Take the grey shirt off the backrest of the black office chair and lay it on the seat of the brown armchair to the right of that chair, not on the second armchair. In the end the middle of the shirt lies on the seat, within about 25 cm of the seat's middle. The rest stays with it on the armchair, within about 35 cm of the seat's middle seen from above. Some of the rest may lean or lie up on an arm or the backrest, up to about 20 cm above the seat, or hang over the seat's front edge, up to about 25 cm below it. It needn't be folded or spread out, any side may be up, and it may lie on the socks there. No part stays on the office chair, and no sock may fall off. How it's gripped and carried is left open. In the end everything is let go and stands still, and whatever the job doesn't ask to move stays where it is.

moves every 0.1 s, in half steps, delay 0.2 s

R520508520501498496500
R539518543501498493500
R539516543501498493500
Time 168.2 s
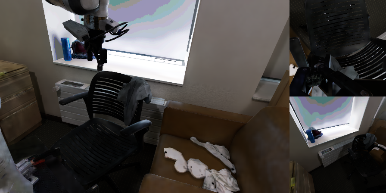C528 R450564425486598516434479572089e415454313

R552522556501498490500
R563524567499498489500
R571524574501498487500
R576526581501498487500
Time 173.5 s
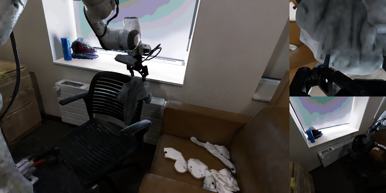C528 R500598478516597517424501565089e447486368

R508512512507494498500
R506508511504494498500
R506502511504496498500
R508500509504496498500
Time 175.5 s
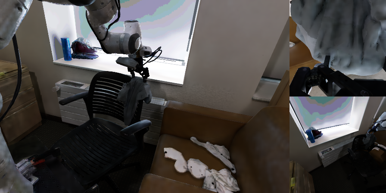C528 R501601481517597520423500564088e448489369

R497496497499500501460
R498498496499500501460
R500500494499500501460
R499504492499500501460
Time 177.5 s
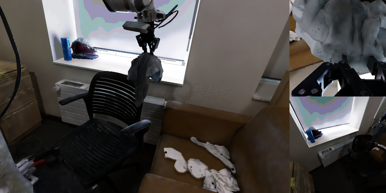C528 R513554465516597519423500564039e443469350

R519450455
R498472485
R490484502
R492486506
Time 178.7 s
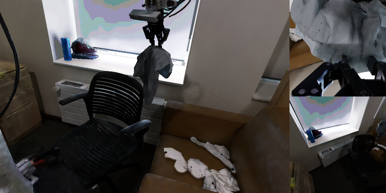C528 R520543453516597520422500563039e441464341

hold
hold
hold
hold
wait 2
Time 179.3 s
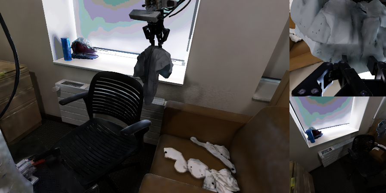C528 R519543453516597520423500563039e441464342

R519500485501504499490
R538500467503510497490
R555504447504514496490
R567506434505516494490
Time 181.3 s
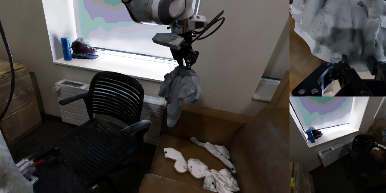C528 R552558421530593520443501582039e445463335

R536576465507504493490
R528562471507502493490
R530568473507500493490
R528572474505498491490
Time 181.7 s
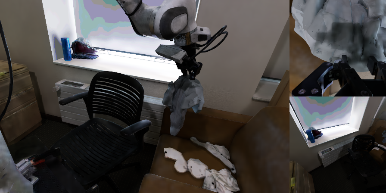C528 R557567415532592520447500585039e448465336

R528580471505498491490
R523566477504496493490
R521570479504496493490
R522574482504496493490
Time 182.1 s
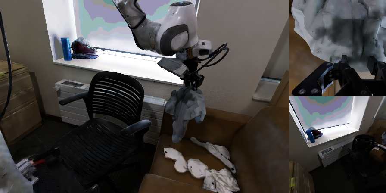C528 R560578412535591521450500586039e452468338

R521584479504496493490
R516570485504494493490
R515574486504494493490
R515576489504494493490
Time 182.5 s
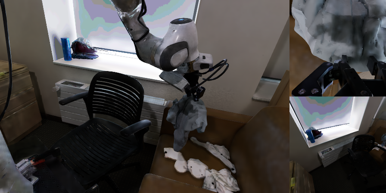C528 R563589408536591521451500587039e457472341

R516584488505494491490
R514568491504492493490
R515574489504492493490
R516576491504494493490
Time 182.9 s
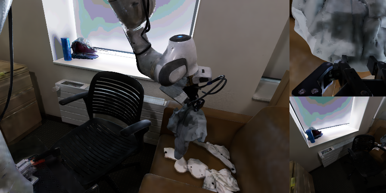C528 R565600406537590521451500587039e463477343

R521582492505494491490
R520566496507494493490
R523572499507494493490
R525576498507494493490
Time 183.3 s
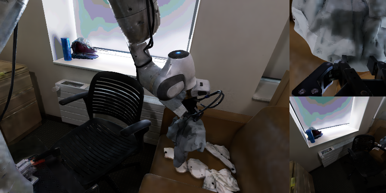C528 R566612403538590522451500587039e469483345

R527584500505494491490
R523566501504494493490
R524572506504494493490
R527574508504494493490
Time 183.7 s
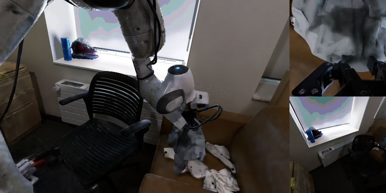C528 R568624401539589523451500587039e475491346

R529584510505494491490
R526568507505494491490
R528572511507494493490
R531576514507494493490
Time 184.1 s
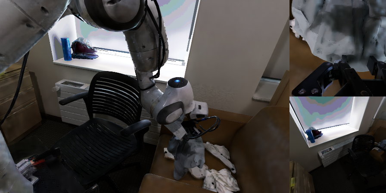C528 R570635401540589522451500587039e479500348

R532584515505494494490
R529568512504494493490
R531574517505494491490
R532578521505494491490
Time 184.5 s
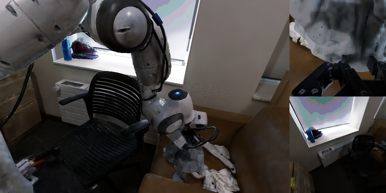C528 R573646401540589523451500587039e484510349

R537586522505494491490
R532568521504494493490
R534574522504494493490
R535578523504494493490
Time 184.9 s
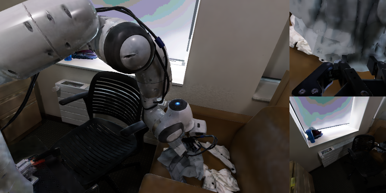C528 R576658402540589523451500587039e486521350

R535582523504494493490
R530572521504494496490
R528566520504494496490
R527558518503494497490
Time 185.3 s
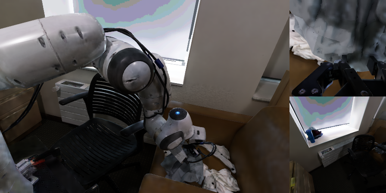C528 R579668404541588524451500587039e487534351

R525552517503494497490
R524544516503494497490
R521538513501494496490
R518532510501494496490
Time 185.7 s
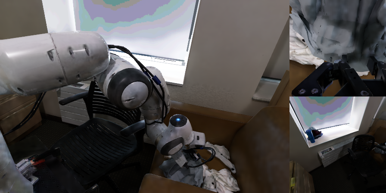C528 R581676406541588524451500587039e487544351

R515528508501494496490
R512526508500494497490
R510526506501494499490
R510526506
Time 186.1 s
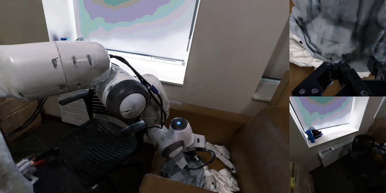C528 R583680407542587524450500587039e486551350

R507522504
R503518503
R500516500
R499514499
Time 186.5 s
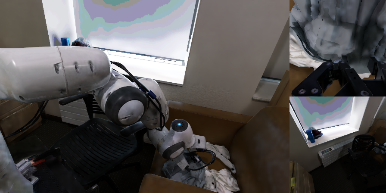C528 R585682408542587525450500587039e485554350

R499512499
R496512499
R497510497
R497508497
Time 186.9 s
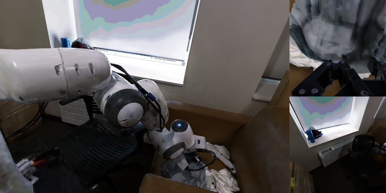C528 R585683408543587525449500586039e485556349

R500504497
hold
R501496501
R501496501
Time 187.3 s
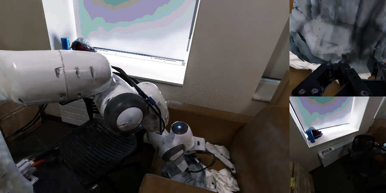C528 R584685407542587526448499585039e485557348

R501496501
hold
R500498500499500499540
R500498500499500499540
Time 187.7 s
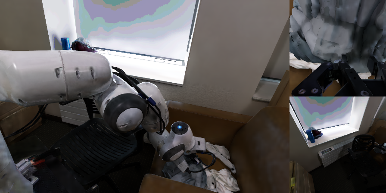C528 R584684408542587526448499585039e485557348

R500498500499500499540
R500498500499500499540
R500498500499500499533
R500496500499500499524
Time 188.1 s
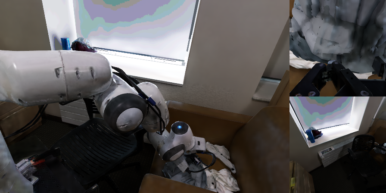C528 R584684408542587526448499585060e485557348

R493480493500502500515
R484464488500502500506
R467426476
R448392465
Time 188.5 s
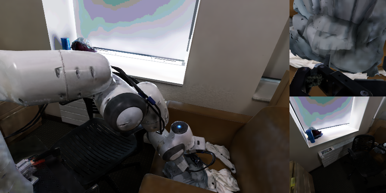C528 R584684408542587526447500585089e485556349

R438364458
R429348453498502506500
R437382457499502507500
R440378460499504507500
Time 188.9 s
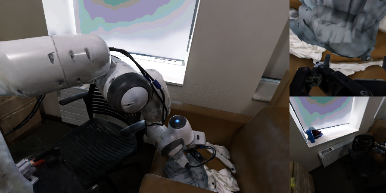C528 R582672407545585527447501585089e487542350

R445372462499504507500
R453402469500504506500
R460432475
R465464479
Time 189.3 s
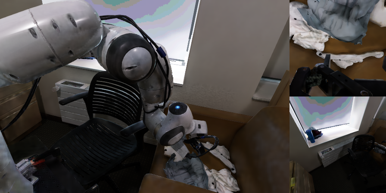C528 R578655404544586526447501585089e487523349

R471488482
R476496484
R482494490
R488490492
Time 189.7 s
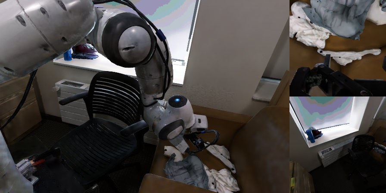C528 R576650402543587526447501585089e486515348

R494488498
R496490502
R499494504
hold
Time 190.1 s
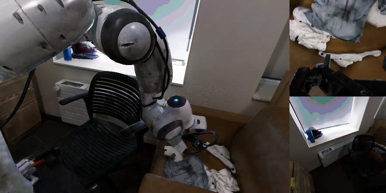C528 R574649401542587525448500586089e486513348

R500502503
R501504501
R503504500
R504504501
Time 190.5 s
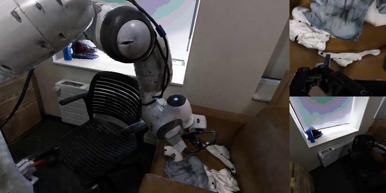C528 R573648401542587526449499586089e485513348

R504504501
R503504503
R503504503
R503504503
R503504503
R503504503
R503504503
R504504501
R504502501
R504502501
R504500501
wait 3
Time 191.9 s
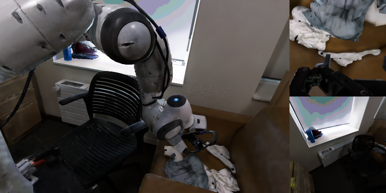C528 R574649401542587526449499586089e486513348

done
